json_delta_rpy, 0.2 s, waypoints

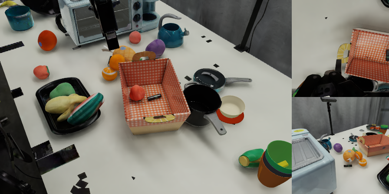R 477 -54 327, 7 -16 -99, 29 95 -13, 70. Camera 291 -458 585, 41 59 -69, 83 -56 0

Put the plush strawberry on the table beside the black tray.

{"arm": {"position": {"x": 28.5, "y": 17.2, "z": -27.6}, "rotation": {"roll": 3.0, "pitch": 0.8, "yaw": -0.5}, "grip": 0.80}}
